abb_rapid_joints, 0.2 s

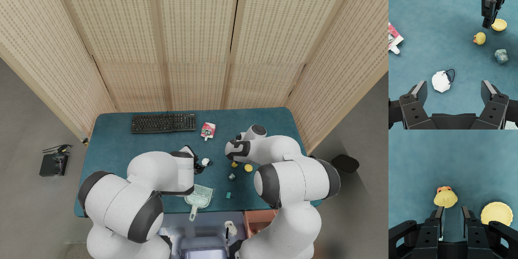R joints 13 11 -8 -143 15 153 -56, 469 -200 73, 0 9 -100, 6 -99 -9, 21. L joints -26 -6 1 -154 -115 158 93, 415 34 152, 41 -57 -71, -81 -59 0, 65. Camera -89 45 1193, 57 2 -82, 5 -100 1
T_ROB_R: MoveAbsJ [13.3,10.8,-7.8,-142.7,15.0,152.9,-56.5], vmax, fine, tool0;
T_ROB_R: g_MoveTo 20.5;
T_ROB_L: MoveAbsJ [-26.4,-5.7,0.6,-154.1,-115.4,158.5,92.7], vmax, fine, tool0;
T_ROB_L: g_MoveTo 64.9;

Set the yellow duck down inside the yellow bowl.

T_ROB_R: MoveAbsJ [15.8,11.2,-9.2,-142.5,8.9,153.4,-50.4], vmax, fine, tool0;
T_ROB_R: g_MoveTo 20.6;
T_ROB_L: g_MoveTo 64.8;
